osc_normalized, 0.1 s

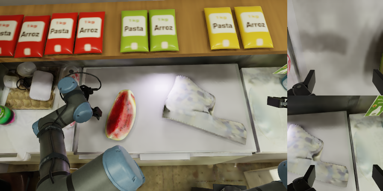R 371 -364 429, 50 1 -87, 0 -100 -1, 88. L 364 420 80, -17 -8 -98, 3 -100 7, 88. Camera 78 93 1122, 38 5 -92, 6 -100 -3

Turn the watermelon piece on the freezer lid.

[0.000, 0.000, 0.000, 0.000, 0.000, 0.000, -1.00, -0.026, -0.011, -0.048, 0.000, 0.028, -0.006, -1.00]
